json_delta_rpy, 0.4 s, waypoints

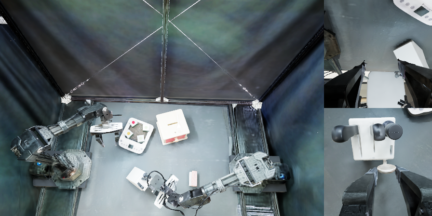R -79 24 113, 39 55 -74, 82 -57 2, 27. L 102 257 153, -47 -7 -88, 18 -98 -2, 49. Camera -222 15 1254, 44 -1 -90, 2 -100 2

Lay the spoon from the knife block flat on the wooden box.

{"right": {"position": {"x": -29.0, "y": -50.6, "z": 50.0}, "rotation": {"roll": 0.1, "pitch": 0.2, "yaw": -0.1}, "grip": 0.25}, "left": {"position": {"x": 0.4, "y": -0.7, "z": 0.0}, "rotation": {"roll": 0.2, "pitch": -0.1, "yaw": -0.2}, "grip": 0.78}}
